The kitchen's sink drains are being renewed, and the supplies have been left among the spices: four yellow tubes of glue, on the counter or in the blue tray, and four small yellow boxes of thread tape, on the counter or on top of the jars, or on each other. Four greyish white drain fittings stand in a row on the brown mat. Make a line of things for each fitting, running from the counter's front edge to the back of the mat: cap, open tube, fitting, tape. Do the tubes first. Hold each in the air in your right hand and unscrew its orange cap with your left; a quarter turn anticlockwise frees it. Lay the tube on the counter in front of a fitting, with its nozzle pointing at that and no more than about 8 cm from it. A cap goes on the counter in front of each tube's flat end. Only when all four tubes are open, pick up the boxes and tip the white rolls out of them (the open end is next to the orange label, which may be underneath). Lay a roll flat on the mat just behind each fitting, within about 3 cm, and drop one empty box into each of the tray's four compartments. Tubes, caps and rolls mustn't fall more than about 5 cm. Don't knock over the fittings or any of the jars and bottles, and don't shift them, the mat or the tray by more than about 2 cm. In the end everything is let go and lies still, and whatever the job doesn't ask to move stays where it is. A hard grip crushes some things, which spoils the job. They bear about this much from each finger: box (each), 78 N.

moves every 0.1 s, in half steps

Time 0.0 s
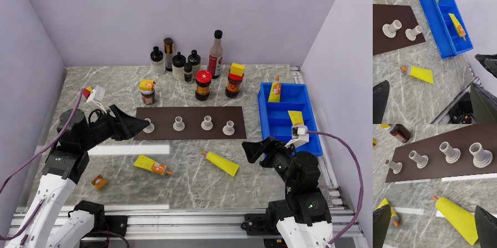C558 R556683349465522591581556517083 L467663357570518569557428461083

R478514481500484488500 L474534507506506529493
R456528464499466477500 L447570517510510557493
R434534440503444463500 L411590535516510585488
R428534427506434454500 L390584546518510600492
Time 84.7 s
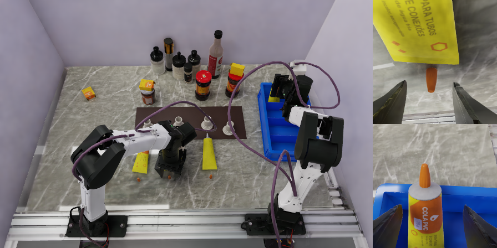C558 R599709432502530595600500498060 L484733340498600496597501474048

R491548520507508500500 L506404506491512482500
R495528510508504502500 L519380519478524457500
R495522503506504501500 L525364532467536436500
R492518498 L515382550477526441500
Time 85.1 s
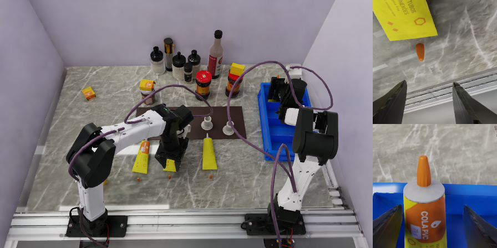C558 R599715434504530595600499496060 L488718346516598488593481468048

R492516495500502504500 L506408555490514454500
R491514496 L502452525496510474500
R490510495 L502476503496508486500
R490510495 L503490493496508493500
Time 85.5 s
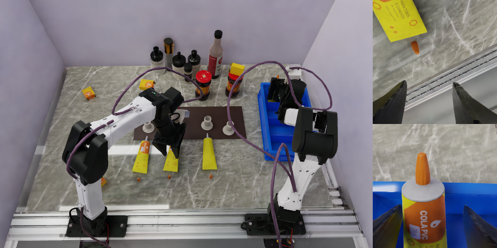C558 R599716434504530595600499496060 L488711352528595486589468466048

R492508495 L502492496497506495500
R492508495 L503492498497504495500
R492508495 L504492500498504494500
R493506497 L503492501500504496500
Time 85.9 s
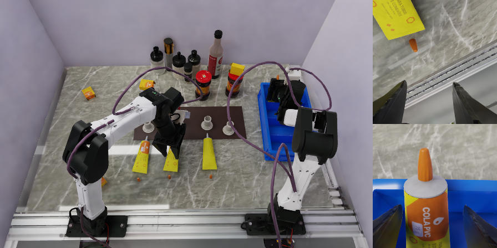C558 R598717434504530595600501496060 L488710351529594484588467465048

R496502498 L501494502
L501496502
hold
hold
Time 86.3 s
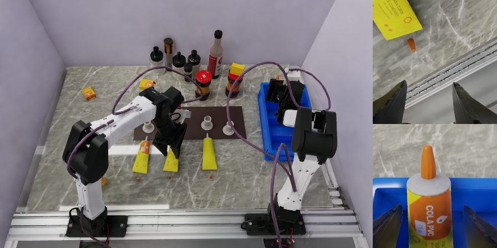C558 R598717434504530595600501496060 L488710351530594483587466464048

hold
R500500500501500497460
R500500500501500497460
R500500500499500498460
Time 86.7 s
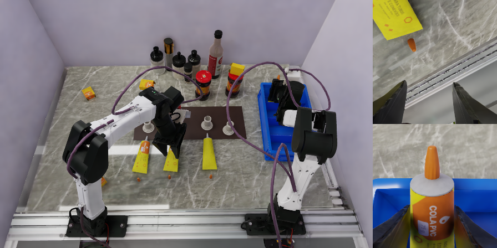C558 R598717434504529596600501495041 L488710351530594483587466464048

R502500499499500498460
R502500499499500498460
R502500499499500498460
R500492500497500499490
R500486500493500500490
R500466504491500501490
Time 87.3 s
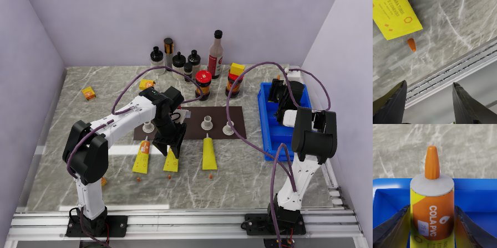C558 R598717434504530595600501495041 L488710351530594483587466464048

R500448507489500502490
R501418509491500501490
R501390509493500500490
R489360502499496498490
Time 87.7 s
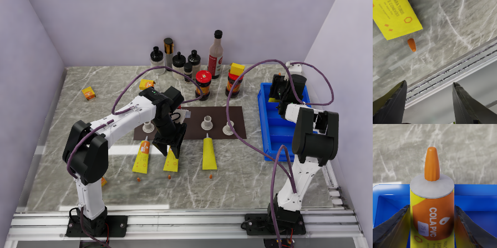C558 R598713435504537593600502495041 L488710351530594483587466464048

R480340494502492496490
R445344469507476489490
R414358450508462483490
R384390424503450479490
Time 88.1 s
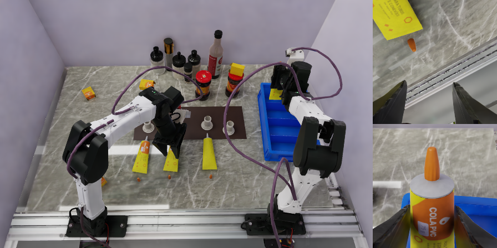C558 R591693431498535594600497503041 L488710351530594483587466464048

R363418407501444478490
R354456391495440477490
R354478384491440478490
R356488385491440478490
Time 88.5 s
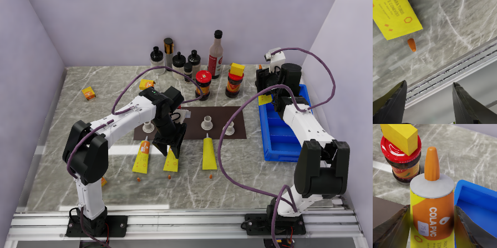C558 R569686417477538589595488530041 L488710351530594483587466464048

R358492384492440476490
R358498384493440478490 L505488523507510474500
R360504383493442478490 L512476545513522449500
R364512385493442478490 L506448558515528429500
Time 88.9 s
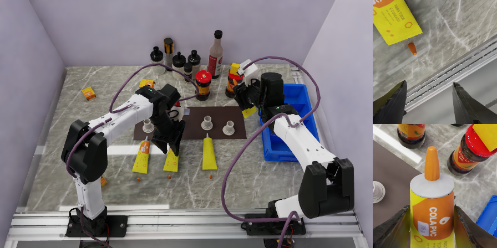C558 R546687401456545578580480557041 L488709355538591484583458462048

R366520386493444478490 L502424560519534417500
R371526390494446480490 L500392552518534416500
R373532393496448479490 L502364548520532416500
R377536395497450481490 L512360545521526425500
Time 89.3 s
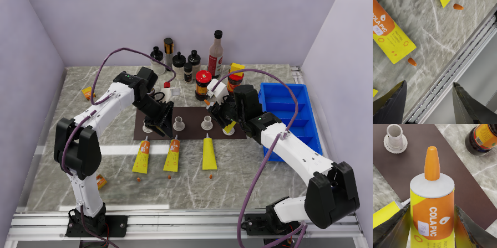C558 R523692384440553560557476579041 L485696367566574487561437451048

R380540400498452482490 L515378535515522438500
R412536423499462487490 L538432526512516455500
R440534446496474490490 L556474526510508468500
R471526469497486492490 L554498506506508480500
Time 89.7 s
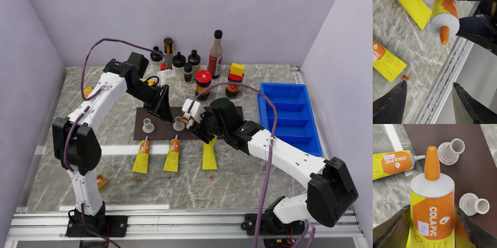C558 R508697371432558546538474589041 L488685374578561490546431444048

R484516482497492495490 L545506496502506485500
R491506489501494497490 L534508483498508489500
R493504493 L525508484495506492500
R498504497 L519502488497506492500
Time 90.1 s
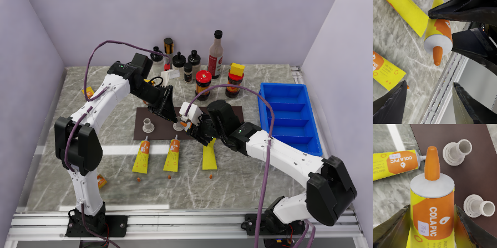C558 R507698370432559544536474590041 L491686374579560489545431443048

R499504498 L517500489497506492500
R499504498 L517500489497506492500
L517500489497506492500
L515500490497506492500
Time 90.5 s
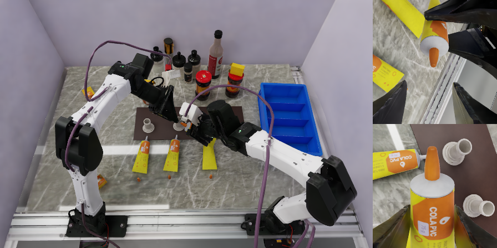C558 R507699370432559544535473590041 L492686374580558488543430443048

L509502492498504494500
L504504495
hold
hold
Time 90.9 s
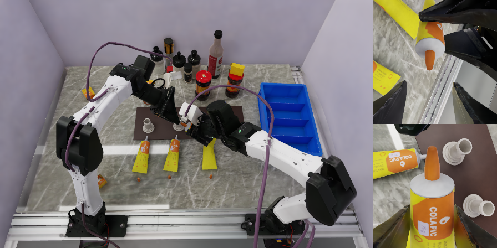C558 R507699370432559544535473590041 L493687373581557487540428443048

L498496501
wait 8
L510502501
L521508503
L528512503
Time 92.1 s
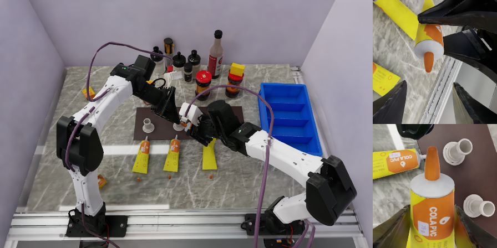C558 R507699370432559544535473590041 L494686373582556486540428443048

L535518504
L536528501498500501500
L535538499498500504500
L524536501
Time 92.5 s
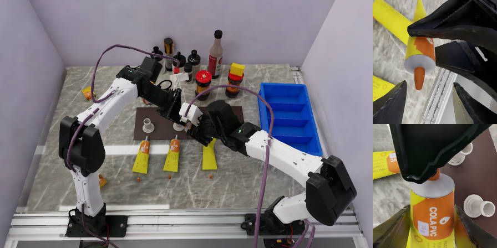C558 R507699369432559544535473590041 L499688371582555485538428442048

L515530505
L505524508
L501522509
L501522509
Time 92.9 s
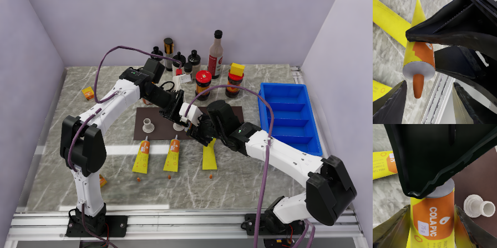C558 R507699369432559544535473590041 L500688371582555485538428442048

L500520507
L500518507
L500516504
L499510503
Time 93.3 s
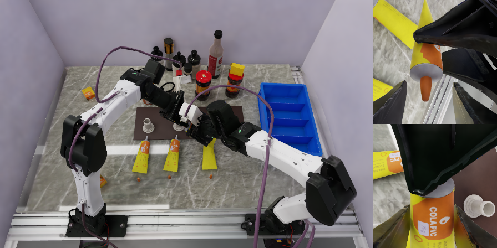C558 R507699369432559544535473590041 L500691372581557486540428443048

L501504502
hold
hold
hold
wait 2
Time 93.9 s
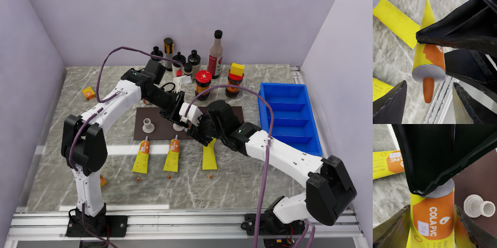C558 R507699369432559544535473590041 L500691372581557486540429443048

L500498500499500498460
L500498500499500498460
L500498500499500498464
L500498500499502498490
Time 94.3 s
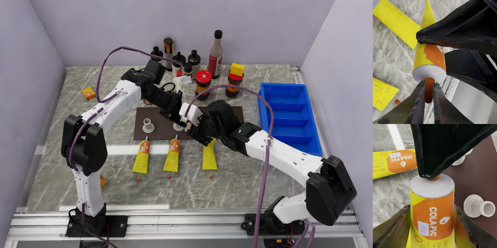C558 R507699369432559544535473590041 L500691372581557486540429443011

L500498500499502498491
L500498500499500498491
hold
L502494499473482503491
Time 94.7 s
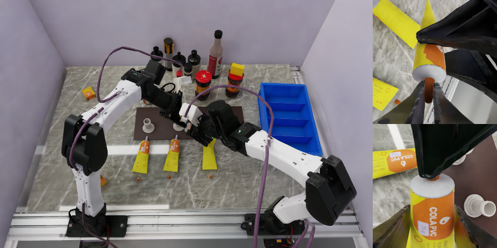C558 R507699369432559544534473590041 L500692372581557485541428444011

L502492499443462507491
L502492499418444512491
R498496501 L502492499403434514491
R498496501 L502492499395428514491
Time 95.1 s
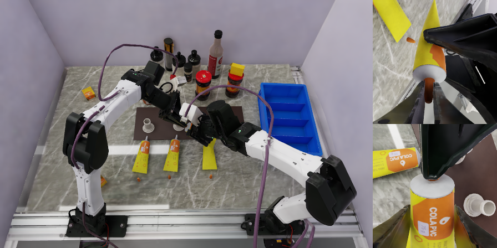C558 R507699370432559544535473590041 L500692372580558486555419480011

R497496499 L502492499393426513491
L502492499390424513491
R497496499 L502490499392424512491
R496494500 L501488502392422512491
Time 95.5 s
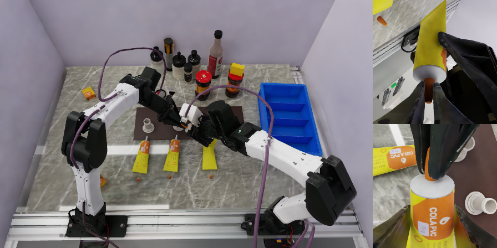C558 R508700369434561543535474590041 L500694371581557484558430542011

R495492503 L499486503395422514491
R492488503 L496482505396422516491
R490488504 L496482505397422517491
R490488504 L496482500426442514491
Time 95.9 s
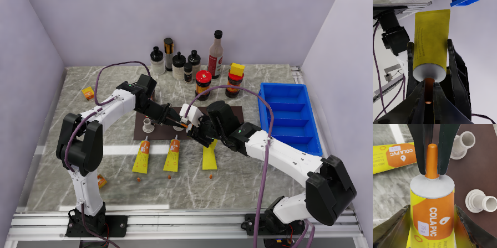C558 R508700369434561544535474590041 L499695370581556483540469586011

R490488504 L494484499455462507491
R492488503 L488482496479480504491
R494490502 L482480495489490502491
R493492500 L477476493496494500491
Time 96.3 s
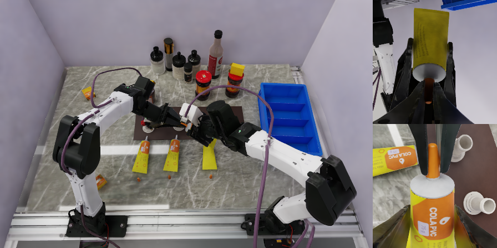C558 R507700370433560544535473590041 L498694370581556484531482594011

R494494499 L471474492
R497496499 L460468492498498504491
L450462492
R504500500 L452460499499498503491
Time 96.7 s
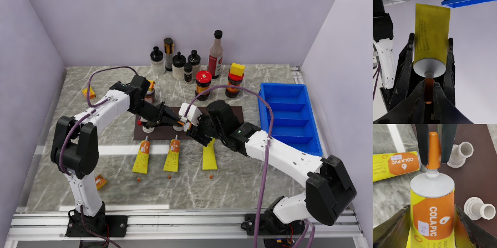C558 R506698369431558543534473590041 L495692370582555483530485594011

R507502500 L459462507504496502491
R510504501497504495490 L470472505507496503491
R510506501497504495490 L479478504507496503491
R510506501497504495490 L486480500507498503491
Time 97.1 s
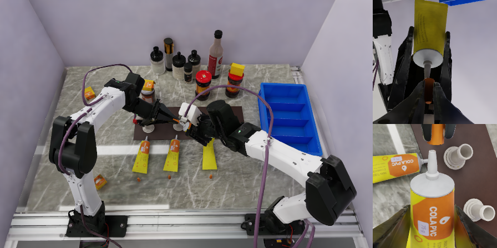C558 R506698369431557543534473590041 L492690372582555484528485595011

R509506499497504495490 L489480497507500503491
R510504501 L489480497507500503491
R508504502 L489478497507500503491
R507502503 L490480499506498501491
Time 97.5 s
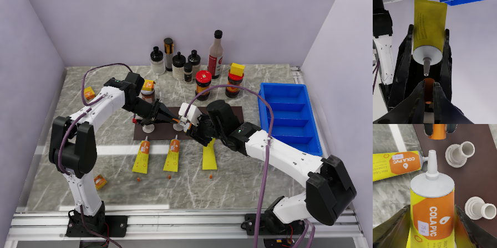C558 R506698369431559543534474590041 L491689372582556484529485595011

R504504502 L492484498
R503504501 L494488499
L499496498
hold
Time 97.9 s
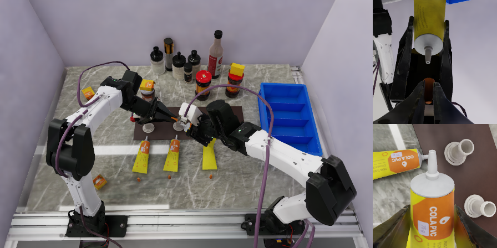C558 R507699369432559543534473590041 L490687371582556486528483594011

L501504502
L501504502
L501504502
L501504502
L501504502
L501504502
L500504500
hold
L500504500
L500504500
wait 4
R529520498485526498490
R558540499469554496490
R587558492455578493490 L509534514506506525491
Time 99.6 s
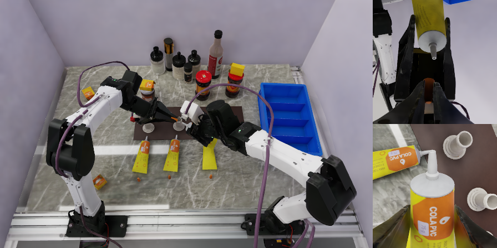C558 R509700370437562547545479587041 L490687371581557486528483594011

R610572483447592491490 L517564527515510550491
R623580477441600490490 L532586544523518571491
R629582473440602488490 L543596546528526582491
R629578468440602488490 L545596545529530588491
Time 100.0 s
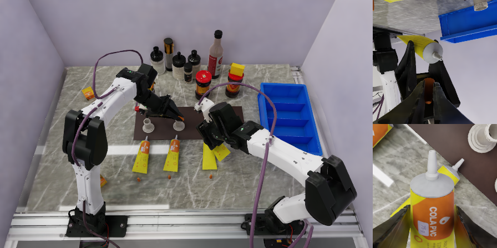C558 R523709369461576552578497562041 L497697380561578488540483590011

R627578465440602488490 L538598545529530591491
R621582466441600485490 L533574534524522568491
R615584468442596487490 L530550521518518543491
R586574483458572489490 L514526508510510524491
